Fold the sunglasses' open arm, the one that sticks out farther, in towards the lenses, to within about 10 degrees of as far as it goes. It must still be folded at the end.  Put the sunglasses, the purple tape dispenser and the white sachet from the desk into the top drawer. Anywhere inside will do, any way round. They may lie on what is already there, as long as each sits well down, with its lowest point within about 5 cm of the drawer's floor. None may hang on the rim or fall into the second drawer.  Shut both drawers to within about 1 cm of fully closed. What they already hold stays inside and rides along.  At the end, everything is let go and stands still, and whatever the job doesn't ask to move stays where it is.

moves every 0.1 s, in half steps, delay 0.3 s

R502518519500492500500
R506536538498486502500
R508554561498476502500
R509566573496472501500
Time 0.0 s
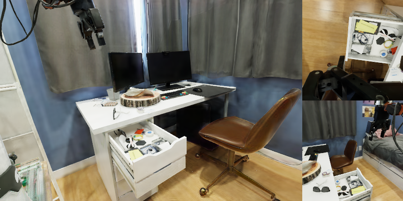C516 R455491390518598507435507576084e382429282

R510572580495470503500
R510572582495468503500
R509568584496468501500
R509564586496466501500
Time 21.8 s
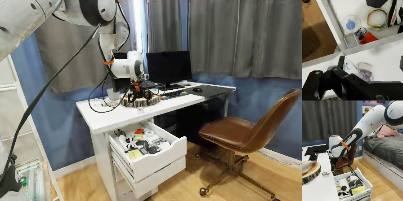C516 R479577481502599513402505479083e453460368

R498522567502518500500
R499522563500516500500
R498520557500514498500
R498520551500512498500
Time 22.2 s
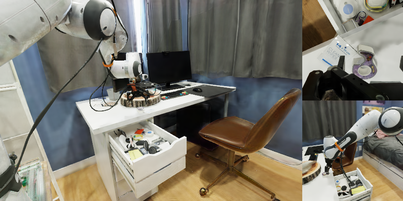C516 R476578492503599515401505487083e450468374

R497520544500512498500
R498520538500510500500
R499520536500510500500
R499520535498510500500
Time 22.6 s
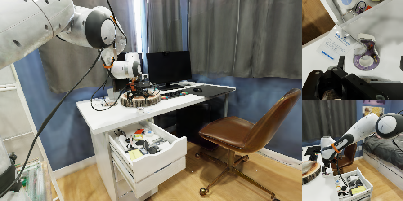C516 R475578498504599516400505492083e449473377

R497520532498508498500
R499520526498508498500
R498518520498506498500
R501518515
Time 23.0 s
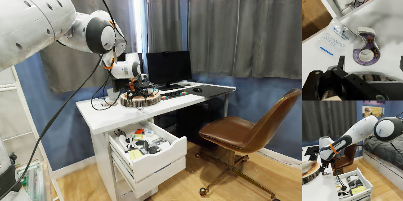C516 R475578501504598517400505495083e448477379

R501518513
R502516511
R500518510
R500512512
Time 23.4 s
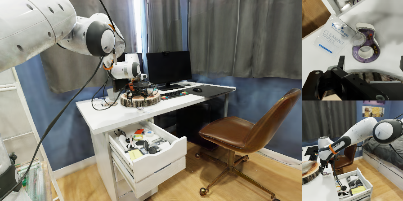C516 R475578503504598517400505496083e447479380

R503504515
R506494511
R509490508
R507492504
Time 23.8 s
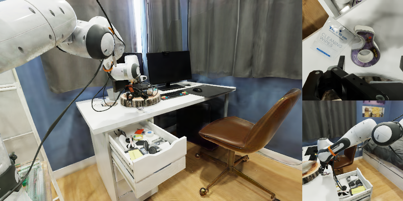C516 R474582503505599515400505497083e446481381

R504496499
hold
R499502496
R499502496
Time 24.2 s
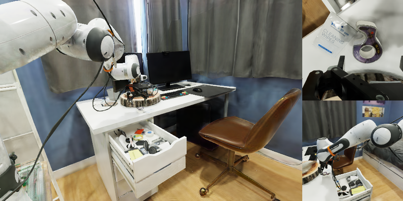C516 R475580504506599516400506498083e445483381

R499502496
R498500498
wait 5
R500514498502498500500
R502526498
R504532501502496500500
R505532505504494499500
R504528509504494499500
R506524511505494497500
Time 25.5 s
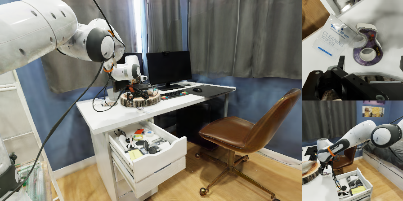C516 R475582503505599515400506498083e445484381

R507520514505494497500
R509520514507494497500
R511518517507494497500
R511514517507494497500
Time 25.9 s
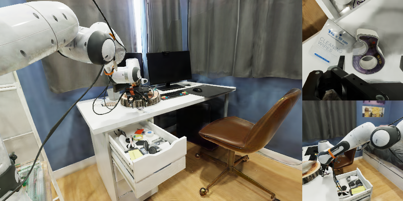C516 R475587502505599515400505498083e446486381

R509508516505494497500
R509502516505494497500
R509500516505496497500
R509500516505496497500
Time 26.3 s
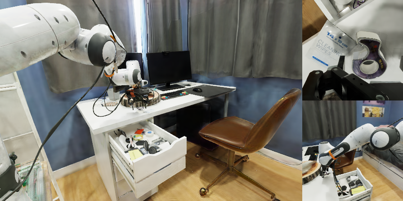C516 R475589502504599516400505497083e446487382

R507500516505496497500
R507500516505496497500
R504502511
R503502507
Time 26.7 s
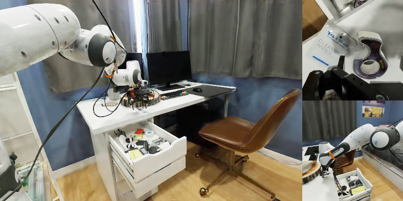C516 R475589503504599516400505496083e446487382

hold
hold
hold
hold
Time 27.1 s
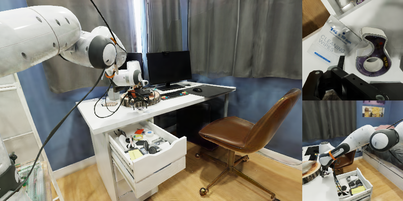C516 R476590504505598518400506495083e446489382

hold
hold
hold
R498498498500502500475
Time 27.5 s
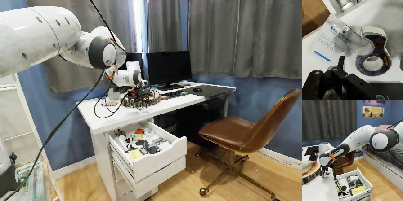C516 R476590505505598518400507494083e446489382

R498498498500502500475
R498498498500502500460
R498498498500502500467
R498498498500502500468
R498496498500502500478
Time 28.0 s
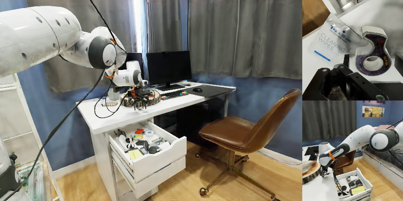C516 R476590505505598518400507494066e446489382

R498498498498502500481
R498498498498502500481
R499488496498500500481
R499480496
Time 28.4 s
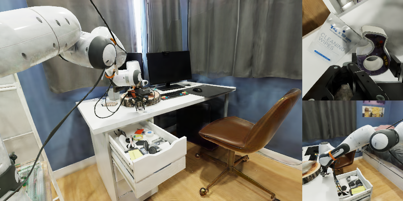C516 R476589505506598519400507494048e446489382

R501458496
R499440494
R498424491
R497418485
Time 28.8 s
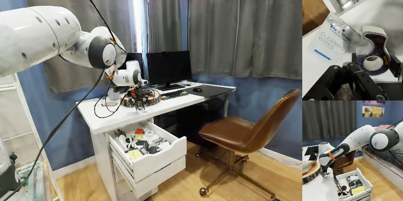C516 R476589505506598519400507495048e446488382

R496440481495500503490
R494466478493500503490
R495488476493500505490
R494500478495500505490
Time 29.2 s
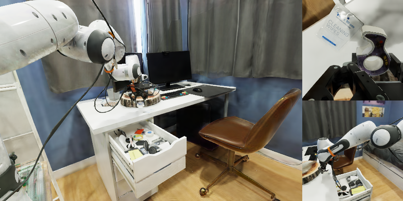C516 R477577507507598521401509494048e445484381

R496502481495502505490
R495500483495502505490
R497496487
R496492491
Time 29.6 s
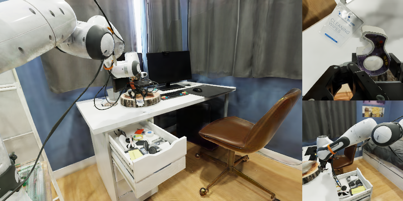C516 R477576506507598520401508494048e445481381

R495494495
R496496497
hold
hold
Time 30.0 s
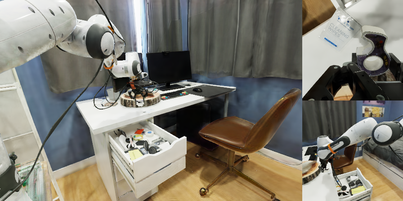C516 R476576505506598518400507495048e446480380

hold
hold
hold
hold
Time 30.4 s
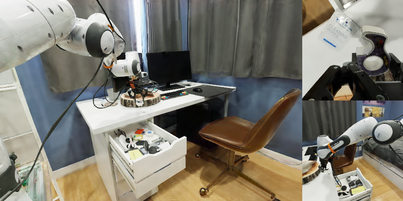C516 R476575504505598517400506495048e446479380

hold
R507504477502490498490
R514504452502482498490
R521504427502476498490
R525500407502472500490
R523496401500470498490
R519496396500466498490
R516496395503466496490
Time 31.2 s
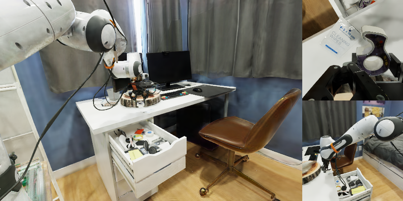C516 R478577499504598518401506489048e449475377

R513498397503466496490
R514512401503464496490
R515522405503460496490
R514526421505464497490
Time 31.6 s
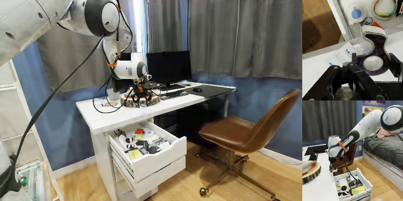C516 R483578485500598518403505474048e455465369

R513546439505474495490
R509560457505484495490
R506572471505490495490
R506584489505492495490
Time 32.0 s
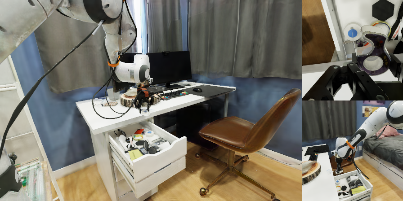C516 R485583470496599517409504459048e460459362

R509594504507494495490
R512602513507496495490
R512606519507496495490
R515606526506496493490
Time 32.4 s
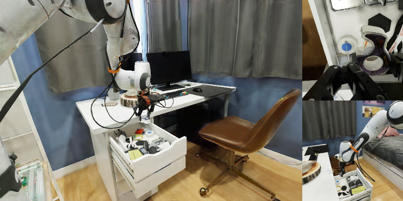C516 R485593463496599516411503455048e463461361

R518598532506496493490
R519574537506496493490
R519564539506496493490
R521556537508496491490
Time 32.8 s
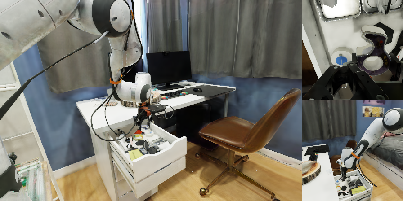C516 R484608460495599516411502455048e465469364

R521552535508496491490
R520548531506496491490
R521542529506496493490
R520538531506496493490
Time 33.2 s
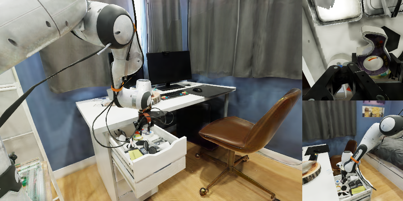C516 R484615461494599516411502455048e466475366

R518534530506496493490
R519534528506496491490
R517536528506496491490
R517536526506496491490
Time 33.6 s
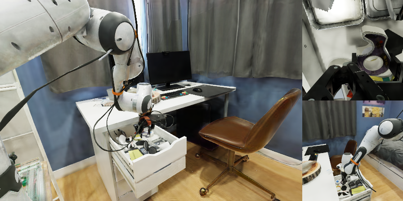C516 R484619461494599516410502456048e466478367

R517530526506496493490
R517522526506496493490
R519518526506496493490
R517514526506496493490
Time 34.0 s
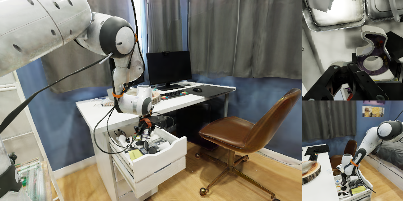C516 R484622461495599516410503456048e466481368

R517514526506496493490
R516514524506496493490
R514514521504496493490
R509512514503496495490
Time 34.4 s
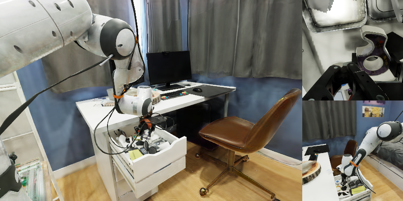C516 R485623462495598517410503456048e466482369

R504506509
R503502505
hold
R502496498
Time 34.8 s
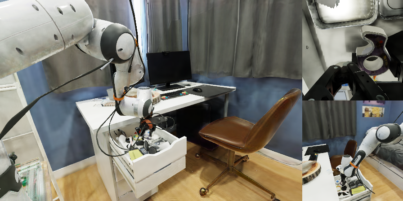C516 R486625464497598518411506454048e465484370

R501496496
R499496496
R497496495
R497496495
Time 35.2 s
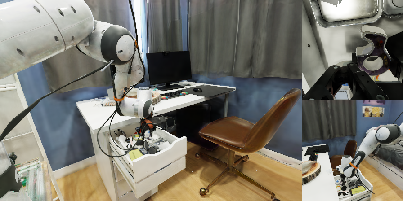C516 R487625465498598519412507454048e465485370

R497496495
R497496495
R497496495
R497498495500500502517
R497498495500500502517
R497498495500500502517
R497498495500500502509
R497496495
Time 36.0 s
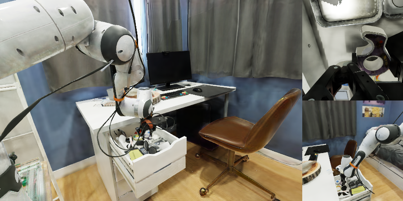C516 R487625465498598519412507454052e465485370

R498496498
R498496498
R496496499
R496498499
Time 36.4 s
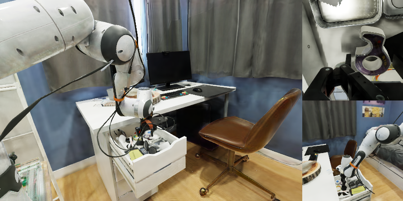C516 R487625465498598519412507454065e465485370

hold
hold
R500472500
R500446500
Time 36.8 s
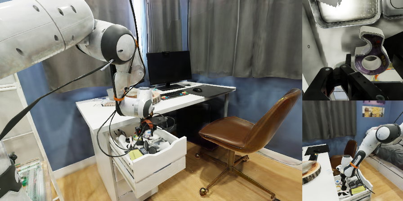C516 R487625465497598519412507454065e466485369

R506406501498504500500
R508376500498506500500
R518368502498522502479
R526372503499538506479
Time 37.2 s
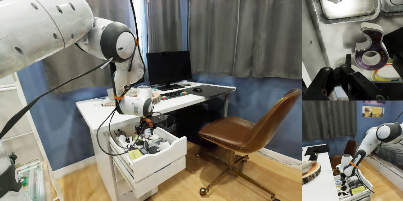C516 R487621466497598520412507453065e466482369

R531384506498550508464
R535394509500554508474
R532408521500556508465
R531416529500558508474
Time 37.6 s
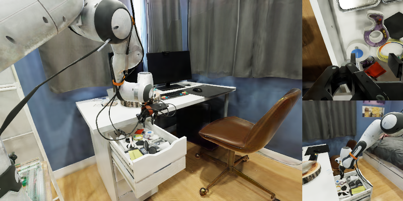C516 R491602468499598521408507462047e464470365

R524434544500560508476
R521448557501560506486
R513466576503558507495
R507480587503558505500
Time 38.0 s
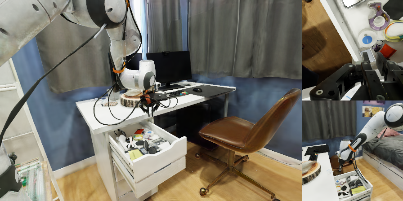C516 R495587471500597523401503487010e462462363

R502494600503558505500
R500508610503560505500
R498520620503560505500
R498528620505556505500
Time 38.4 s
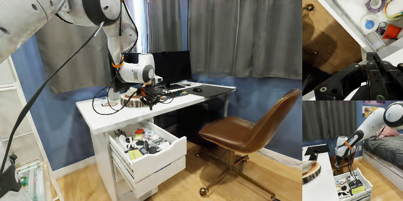C516 R496579478503597524401500514000e457462366

R502528598504542503500
R504530589504540503500
R506530581504538503500
R507526567504532501500
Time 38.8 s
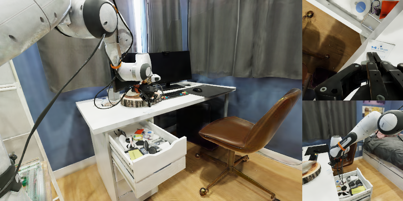C516 R494579491506597523408496539000e452469373

R502532558504522501500
R501538547502514498500
R500540539502510498500
R501536533502508498500
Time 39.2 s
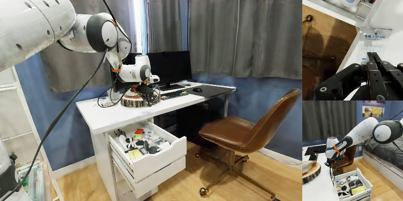C516 R494581499508597523415494553000e450479378

R500532529500508498500
R499528524500508498500
R498524522500506498500
R496524522500506498500
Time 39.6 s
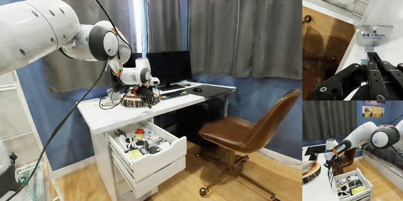C516 R494585501508597524417493555000e449485380

R496526520500506498500
R496524520500506498500
R496520518500506498500
R496516518500506498500
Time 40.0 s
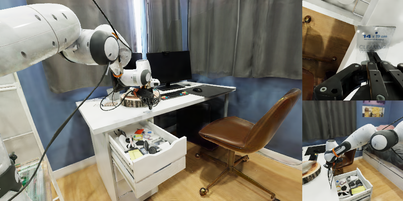C516 R494588502508597523417493555000e449488380

R494512517500506498500
R494510517500506498500
R494510517
R496506518
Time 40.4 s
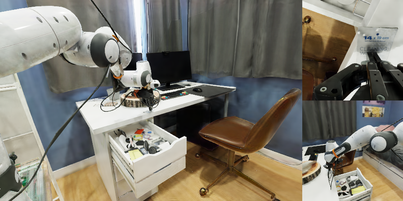C516 R495589502508597523417493555000e449490381

R499504516
R500504512
R503504507
R504504503
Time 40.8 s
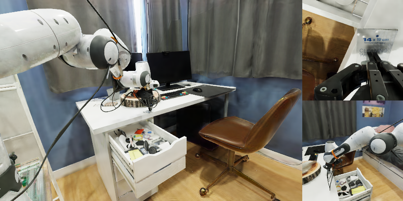C516 R494590503509597523418494557000e448492381

R502504498
R502504498
R503504496
R503504496
